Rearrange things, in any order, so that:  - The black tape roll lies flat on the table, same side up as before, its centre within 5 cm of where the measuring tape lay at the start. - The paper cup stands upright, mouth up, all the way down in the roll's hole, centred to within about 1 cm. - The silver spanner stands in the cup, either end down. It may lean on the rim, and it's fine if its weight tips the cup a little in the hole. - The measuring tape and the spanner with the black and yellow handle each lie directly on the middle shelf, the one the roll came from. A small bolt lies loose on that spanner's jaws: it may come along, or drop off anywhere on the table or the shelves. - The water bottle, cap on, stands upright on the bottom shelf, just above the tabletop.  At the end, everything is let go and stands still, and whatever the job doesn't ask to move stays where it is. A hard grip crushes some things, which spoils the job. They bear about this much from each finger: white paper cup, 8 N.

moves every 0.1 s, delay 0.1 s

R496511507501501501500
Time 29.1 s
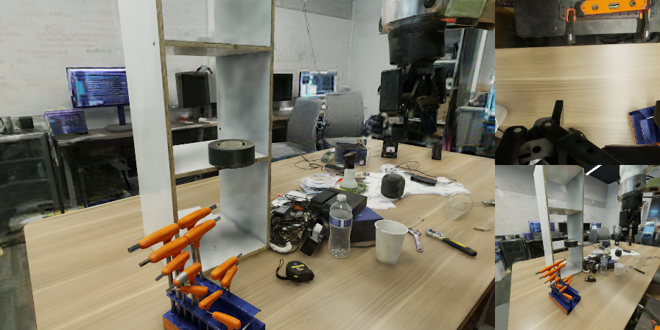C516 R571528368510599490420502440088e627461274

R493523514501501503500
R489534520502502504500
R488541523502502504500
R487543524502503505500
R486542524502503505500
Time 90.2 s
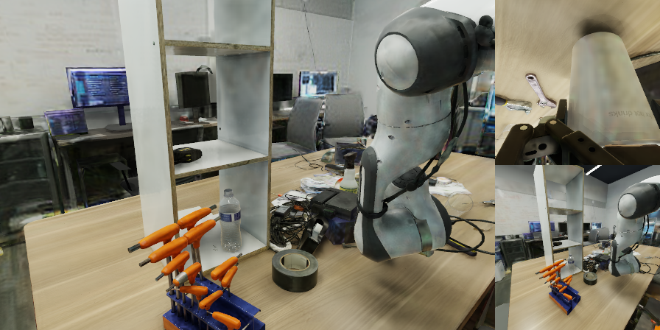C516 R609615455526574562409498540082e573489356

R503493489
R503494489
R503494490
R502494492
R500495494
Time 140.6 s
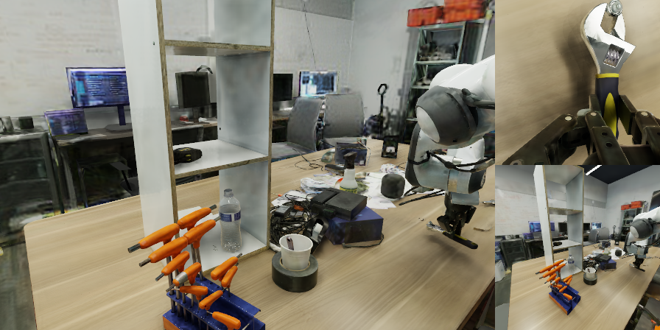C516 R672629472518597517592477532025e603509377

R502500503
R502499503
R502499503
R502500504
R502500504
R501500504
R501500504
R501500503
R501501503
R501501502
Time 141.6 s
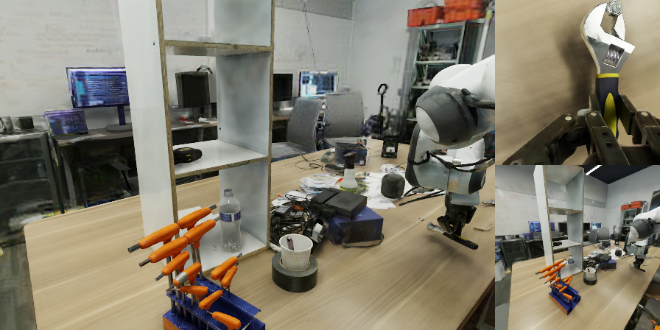C516 R673628472519597517592476532025e602508377

R501501502
R501502501
R501502501
R501502500
R501502500
R494493500500498500490
R487484499500496501490
R473474498500492501490
R460465495500489502490
R450461489499486503490
R446460483498485504490
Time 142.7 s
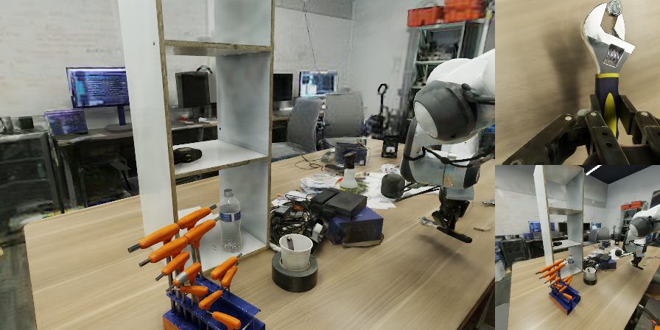C516 R667623475518596520589475538025e600505375

R446463479497485504490
R448466476497485505490
R460475476497489504490
R461477475497489504490
R459477476496488504490
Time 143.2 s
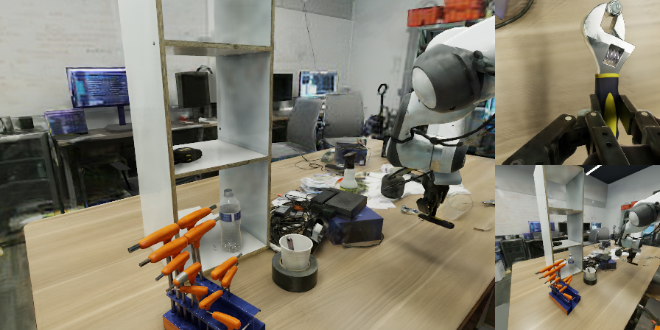C516 R649612475513597522582477552025e594494368

R466481478496489504490
R461478478496489504490
R459476478496488504490
R465480478497490504490
R461478478497489504490
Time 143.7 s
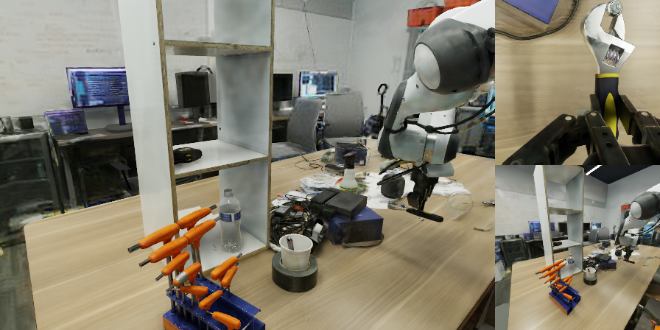C516 R639606473510597522576479561025e592488364

R459477477496487504490
R466480477496489504490
R462478477496488504490
R460476477497488504490
R467480478497489504490
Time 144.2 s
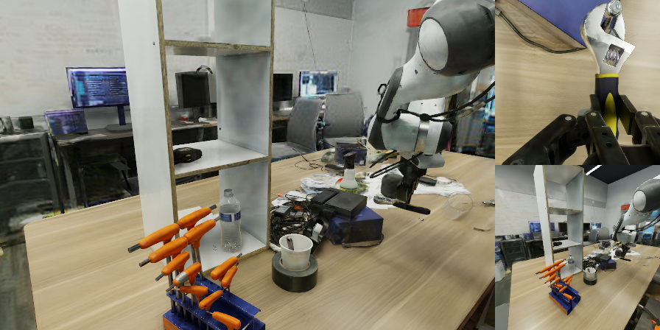C516 R626600472506597522569480570025e590482358

R463479477497489504490
R460478476496487504490
R467481477496489504490
R463479477497488504490
R461478476497487504490
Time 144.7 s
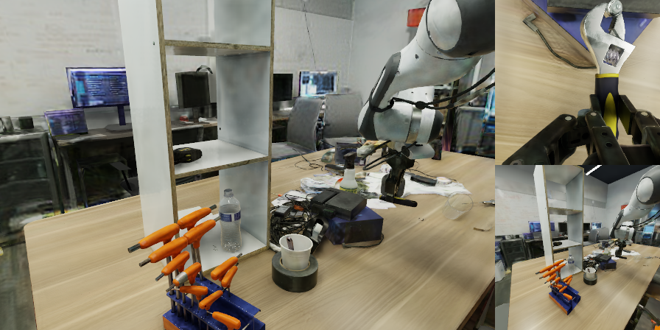C516 R614594470502598521560482578025e589477353

R467482477497489504490
R463480476497488504490
R460478476497487504490
R467482477497489503490
R463480476498488504490
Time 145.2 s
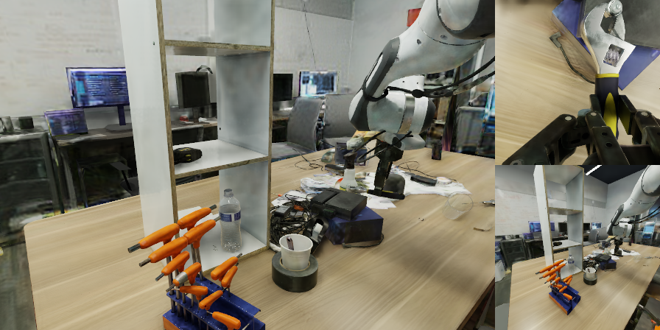C516 R602587468498598521550483585025e588473348

R460480475498487504490
R467483476498489504490
R463482475498488504490
R459480474498487504490
R466484476498488503490
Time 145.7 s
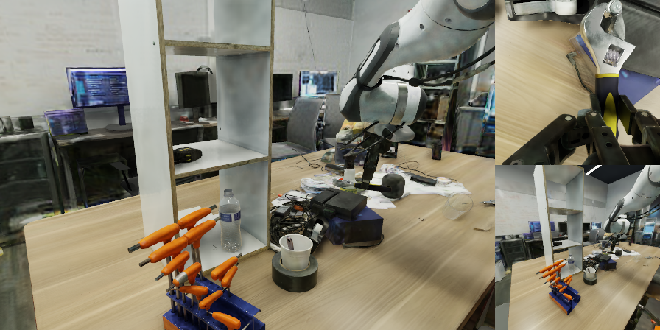C516 R590580465494598521539482590025e588470343

R462482475498488503490
R460480474498487503490
R467484476498489503490
R463482475498488503490
R461481474499487503490
